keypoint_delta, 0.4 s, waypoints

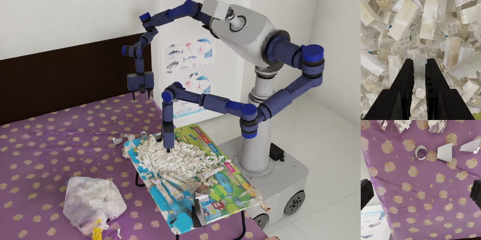R -228 1167 1948, -1 100 -1, -94 -1 -33, 82. L -56 1109 1386, -1 100 0, -8 0 100, 8. Camera 1452, 0 56 83, 100 0 0

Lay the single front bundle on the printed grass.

R501503501504500503496501500 L499501500499500515501499484
